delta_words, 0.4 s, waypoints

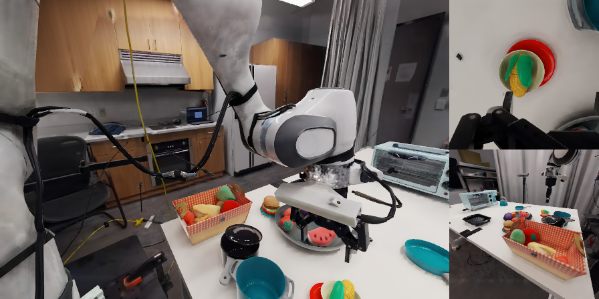R 214 337 334, 7 100 -4, -66 8 74, 84. Camera 486, -1 28 96, 100 3 0

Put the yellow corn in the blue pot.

R right 33 down 25 near 19 tipnear 2 ccw 1 tipright 1
